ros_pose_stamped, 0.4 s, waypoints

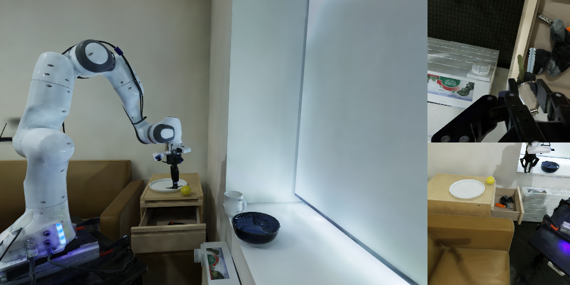R 505 -68 352, -3 -7 -100, 58 81 -7, 28. Camera -205 -846 709, 79 60 -13, 60 -80 1
pose: {position: {x: 0.5048, y: -0.0676, z: 0.3516}, orientation: {x: -0.307, y: -0.951, z: 0.037, w: 0.002}}
gripper: {position: 0.0281}

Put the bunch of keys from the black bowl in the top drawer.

pose: {position: {x: 0.5174, y: -0.0153, z: 0.3527}, orientation: {x: -0.330, y: -0.944, z: 0.025, w: -0.007}}
gripper: {position: 0.0007}
